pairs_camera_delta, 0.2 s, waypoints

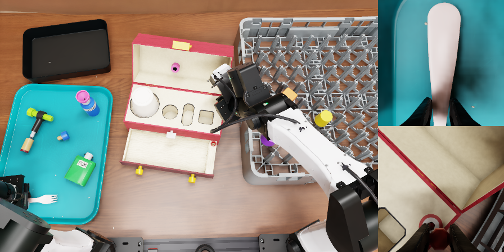R 94 -68 851, -29 -17 94, 81 -57 14, 15. L -444 202 862, 1 33 94, -12 -93 33, 14. Camera 907, 1 -33 -94

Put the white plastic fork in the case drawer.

R: position x=-2 y=+2 z=+3 rotation rx=-0.4 ry=-0.4 rz=-0.2 grip=-6 | L: position x=+0 y=+0 z=+0 rotation rx=-0.1 ry=+0.0 rz=-0.1 grip=-4
